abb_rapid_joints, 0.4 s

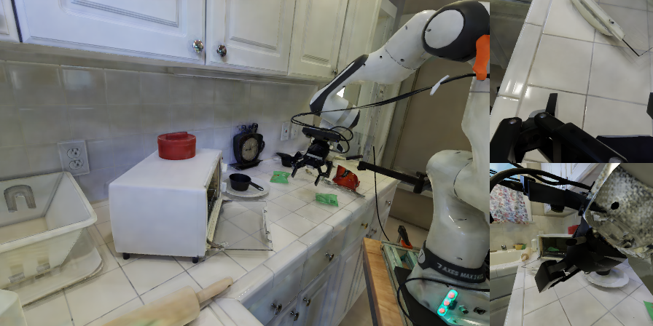R joints 16 4 -63 -134 44 106 34, 393 -193 111, 25 66 -71, 95 -29 6, 88. Camera 348 647 435, 29 -90 -31, -94 -33 6
MoveAbsJ [16.3,4.4,-63.4,-133.6,44.5,105.7,34.2], vmax, fine, tool0;
g_MoveTo 87.8;

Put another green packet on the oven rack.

MoveAbsJ [10.8,13.4,-63.4,-125.7,37.3,99.4,27.0], vmax, fine, tool0;
